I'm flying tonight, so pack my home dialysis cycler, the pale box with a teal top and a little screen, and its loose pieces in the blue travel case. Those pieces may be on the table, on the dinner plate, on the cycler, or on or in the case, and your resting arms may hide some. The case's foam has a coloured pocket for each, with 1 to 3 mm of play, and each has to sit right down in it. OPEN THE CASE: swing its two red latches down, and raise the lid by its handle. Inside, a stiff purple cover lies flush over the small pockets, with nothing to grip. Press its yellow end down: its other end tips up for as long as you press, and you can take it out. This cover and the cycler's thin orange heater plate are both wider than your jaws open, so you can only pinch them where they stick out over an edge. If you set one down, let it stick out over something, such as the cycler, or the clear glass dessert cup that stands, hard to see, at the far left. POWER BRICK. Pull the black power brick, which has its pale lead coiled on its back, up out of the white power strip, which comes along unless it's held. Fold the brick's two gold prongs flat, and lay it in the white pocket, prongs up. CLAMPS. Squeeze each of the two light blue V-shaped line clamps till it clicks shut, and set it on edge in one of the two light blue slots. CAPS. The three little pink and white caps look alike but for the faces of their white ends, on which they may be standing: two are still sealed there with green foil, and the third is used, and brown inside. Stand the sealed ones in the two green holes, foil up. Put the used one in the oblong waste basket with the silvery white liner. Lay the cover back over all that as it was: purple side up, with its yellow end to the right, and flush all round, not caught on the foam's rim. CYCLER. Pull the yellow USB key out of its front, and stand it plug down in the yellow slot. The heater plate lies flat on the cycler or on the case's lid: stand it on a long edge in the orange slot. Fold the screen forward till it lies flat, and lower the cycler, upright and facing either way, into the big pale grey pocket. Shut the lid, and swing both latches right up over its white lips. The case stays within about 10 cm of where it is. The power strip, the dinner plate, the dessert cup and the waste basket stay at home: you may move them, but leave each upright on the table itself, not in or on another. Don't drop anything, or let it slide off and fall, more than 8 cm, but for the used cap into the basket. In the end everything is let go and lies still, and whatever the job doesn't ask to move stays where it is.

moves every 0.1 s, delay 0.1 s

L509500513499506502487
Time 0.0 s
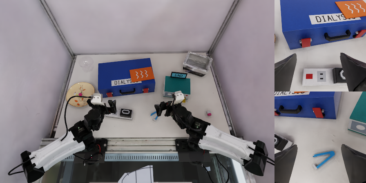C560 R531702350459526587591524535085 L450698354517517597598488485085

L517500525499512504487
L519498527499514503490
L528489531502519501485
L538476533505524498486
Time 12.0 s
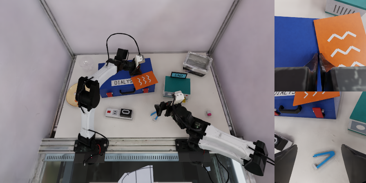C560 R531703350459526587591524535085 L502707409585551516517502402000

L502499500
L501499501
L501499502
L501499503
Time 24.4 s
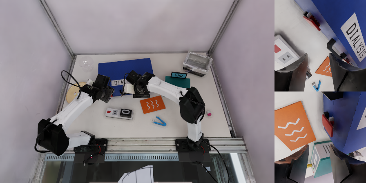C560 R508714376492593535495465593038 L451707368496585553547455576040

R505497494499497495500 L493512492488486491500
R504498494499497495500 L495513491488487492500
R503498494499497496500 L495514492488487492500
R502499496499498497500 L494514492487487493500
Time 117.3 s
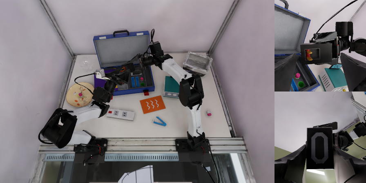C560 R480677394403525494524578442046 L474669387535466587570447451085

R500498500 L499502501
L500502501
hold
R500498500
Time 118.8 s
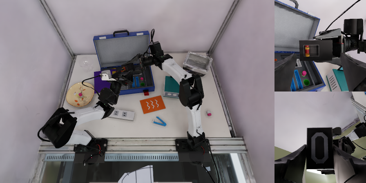C560 R480677394403525494524578442046 L478671386523473594581452466085

L507493504
L511492502
L515491501500502500500
L517490501
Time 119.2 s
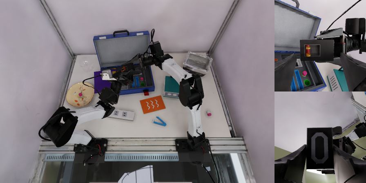C560 R480676394403525494524578443046 L478671387523474594581452467085

L518491501
L519493502
L519496503
L515497503
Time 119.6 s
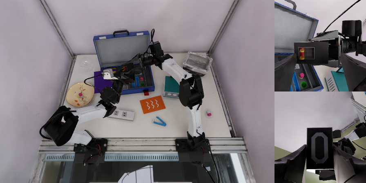C560 R480676394403525494524578443046 L480669387523472593581451466085

L514497503
L514496503
L517496504
L519496503
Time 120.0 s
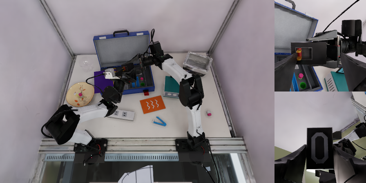C560 R480676394403525494524578443046 L482669388522473594581452467085

L518496502
L516496500500503500500
L515496499500504500500
R499500498 L515496499500504500500
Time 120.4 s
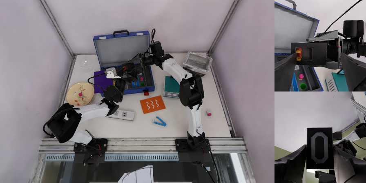C560 R481676395403525495524578442046 L483669389520473594582452469085

R499500498 L515496499500504500500
L515495499500504500500
R499500498 L514496499500504500500
R498500497 L512496498500505500500
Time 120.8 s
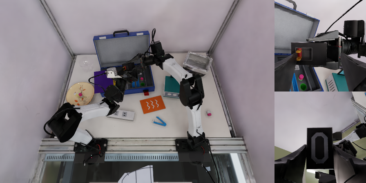C560 R481676396403525495523578442046 L483669389519474595583452470085

R497500496 L511496496501505499500
R497500496 L510496496501505499500
R497500496 L509496496501505499500
R497500496 L509496496501505499500
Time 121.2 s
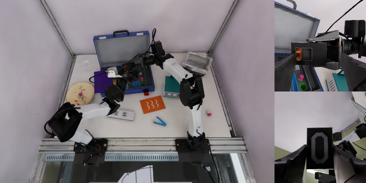C560 R482676396403525496523578442046 L484669390519475595583453470085

R497500496 L509496496501505499500
R497500496 L508496496501504499500
R496500496 L508496496501504499500
R496500496 L508496496501504499500
R497500496 L508496495501504499500
R497500496 L508496495501505499500
R496500496 L508496496501505499500
R496500496 L508496495501505499500
R496500496 L508496495501505499500
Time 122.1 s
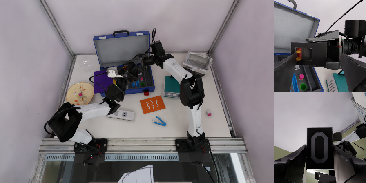C560 R482676396403525496523578442046 L484669390519475595583453471085

R497500496 L505494491501505499500
R496500496 L501493486501505499500
R496500496 L498491482501505499500
R496500497 L494490479502504499500
R497502500 L487494485503506496500
R498504503 L482498491504508494500
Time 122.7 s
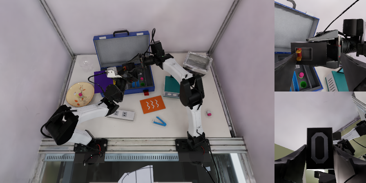C560 R481675394403523492524579443046 L483668387521476595583453470085

R501506507501503498490 L485500495504508495500
R503505508500503499490 L483501499504508494500
R504504507 L481501500505507493500
R504503505 L478502500505506493500
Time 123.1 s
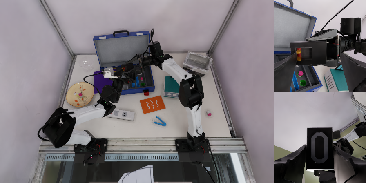C560 R480676394403525494524579443046 L481669387527475593580452463085

R505502504 L481501498504504494500
R505502503 L481502499503502495500
R504502502 L479503500503500495500
R504502501 L476504501503500495500
